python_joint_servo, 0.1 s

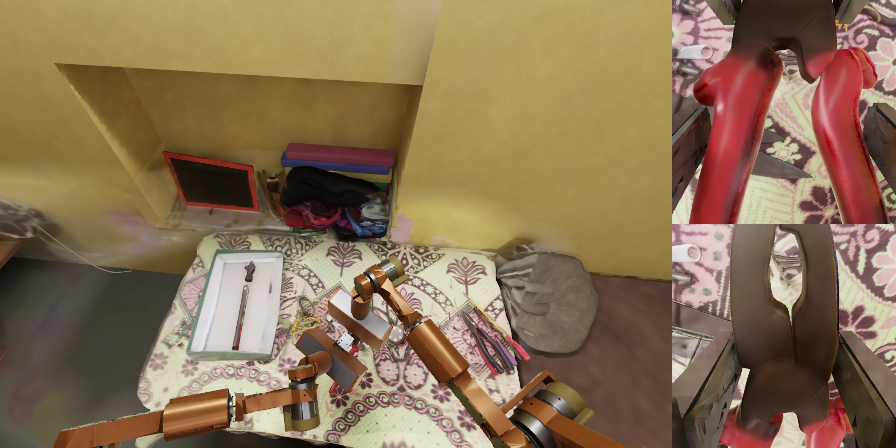R joints 149 -105 -99 -54 -2 88 71, 551 -53 140, 0 -1 -100, -62 -79 0, 31. L joints 45 100 -28 -69 6 59 -47, 512 -23 135, 39 -31 -87, -62 -79 0, 53. Base. Camera 255 1 995, 62 0 -78, 1 -100 0
right.servo_j([2.606, -1.836, -1.724, -0.937, -0.027, 1.541, 1.231])
right.gripper.move(0.031)
left.servo_j([0.784, 1.748, -0.491, -1.201, 0.099, 1.037, -0.815])
left.gripper.move(0.053)
base.move(0.000, 0.000, 0.000)

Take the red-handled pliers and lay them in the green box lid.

right.servo_j([2.600, -1.843, -1.727, -0.945, -0.024, 1.541, 1.230])
right.gripper.move(0.000)
left.gripper.move(0.012)
